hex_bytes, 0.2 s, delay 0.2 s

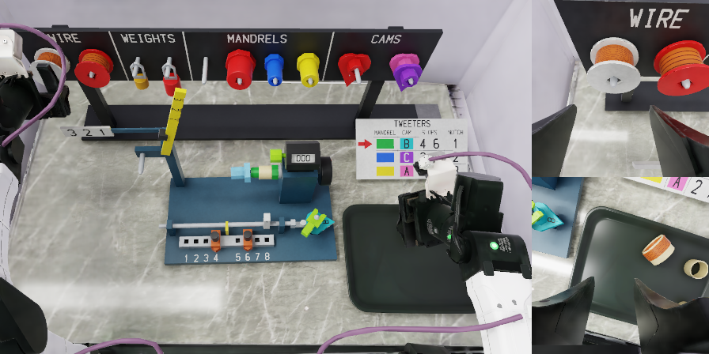R 304 760 297, -18 76 62, 96 -1 29, 47. L -413 648 521, -2 30 95, 100 0 3, 86. Camera 951, 2 89 46, 100 -3 0

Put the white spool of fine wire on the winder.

80080080080080080078280B7FD8748008008000F4
